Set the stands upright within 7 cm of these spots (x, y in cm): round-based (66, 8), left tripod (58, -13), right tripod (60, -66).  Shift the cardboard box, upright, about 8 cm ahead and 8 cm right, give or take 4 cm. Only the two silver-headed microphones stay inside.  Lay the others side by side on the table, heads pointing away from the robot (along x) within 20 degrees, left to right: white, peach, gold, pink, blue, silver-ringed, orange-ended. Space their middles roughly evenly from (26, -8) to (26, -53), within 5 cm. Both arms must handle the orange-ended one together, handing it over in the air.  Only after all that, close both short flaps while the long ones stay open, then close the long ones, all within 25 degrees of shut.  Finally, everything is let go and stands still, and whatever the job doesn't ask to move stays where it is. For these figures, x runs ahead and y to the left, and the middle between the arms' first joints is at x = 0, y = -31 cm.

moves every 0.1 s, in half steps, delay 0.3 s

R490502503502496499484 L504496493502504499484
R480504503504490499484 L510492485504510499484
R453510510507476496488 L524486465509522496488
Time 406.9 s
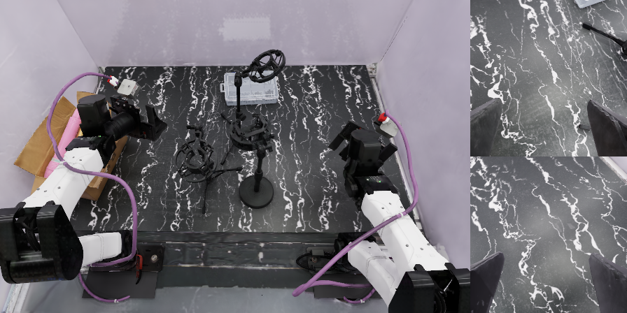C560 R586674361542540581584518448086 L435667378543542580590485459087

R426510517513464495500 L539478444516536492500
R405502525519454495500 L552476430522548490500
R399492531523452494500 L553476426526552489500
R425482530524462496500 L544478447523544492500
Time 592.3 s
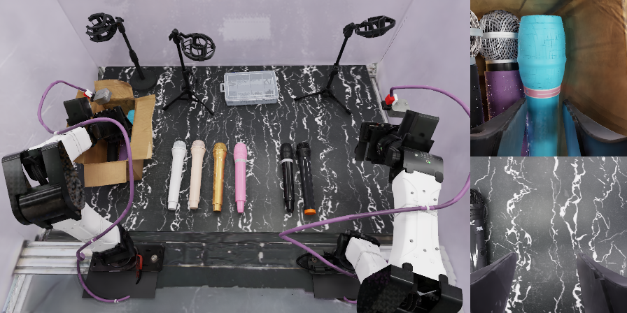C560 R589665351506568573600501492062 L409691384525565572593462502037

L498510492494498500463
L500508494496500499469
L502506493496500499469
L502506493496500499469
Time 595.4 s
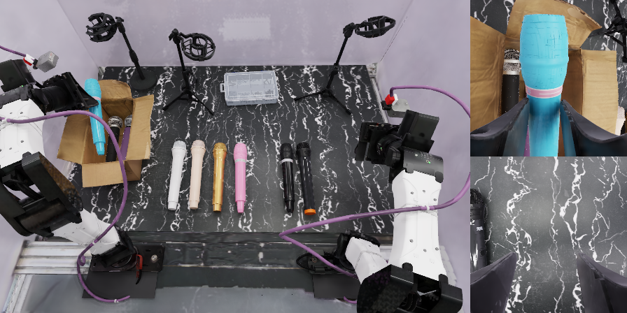C560 R589665351506568573600501492062 L390655385517561577591461511032

L504424524529512507490
L502422524531512506490
L502426524529510507490
L503442518524508506490
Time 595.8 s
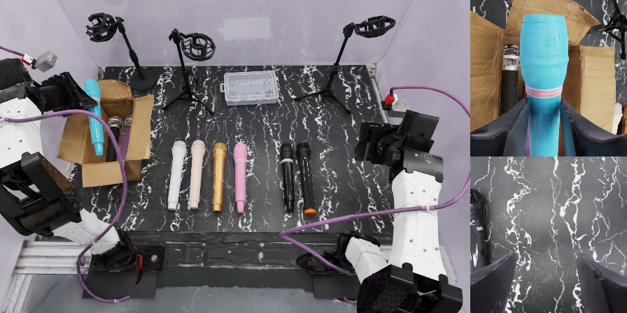C560 R589665351506568573600501492062 L390655384518562576591460511032

L502460514518504506490
L500470508514502505490
L499478502509500504490
L500488500
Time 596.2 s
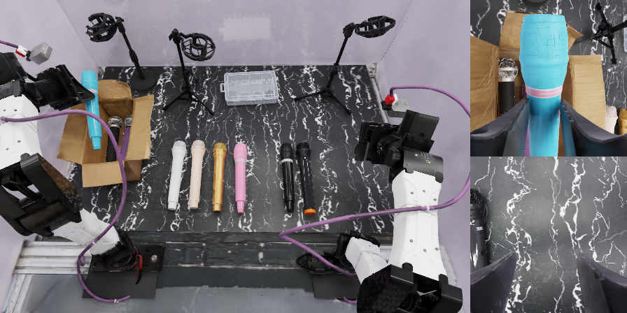C560 R589665351506568573600501492062 L391649387521556581592460504032

hold
L499506498
L499512498
L499512498495498497490
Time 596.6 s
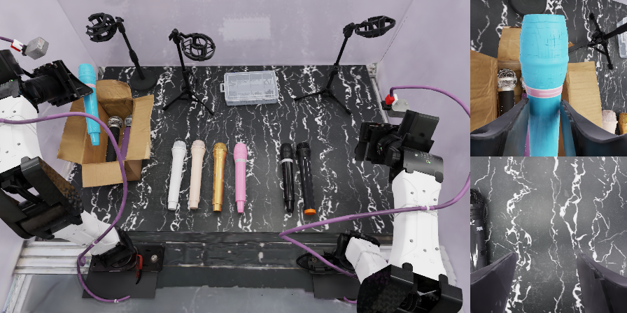C560 R589665351506568573600501492062 L391644388520551584593463501032

L499512498495498497490
L499512498495498497490
L499512498
L499512498
L499512498
L499512498
L499512498
L499510498
L499510498
L515512494494500502490
L530514490490502503490
L558514485487502505490
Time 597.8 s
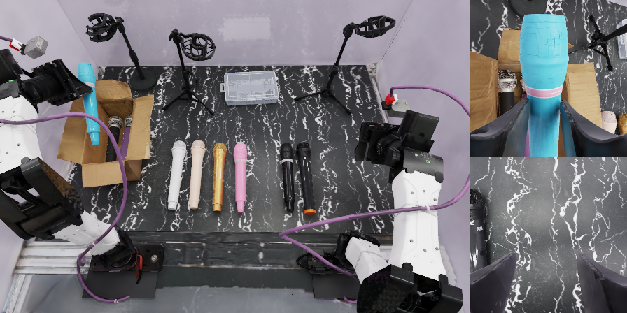C560 R589665351506568573600501492062 L391644388520551583593462501032

L584510480486504510490
L595504475487504512490
L595496469487502514490
L587496469488498516490
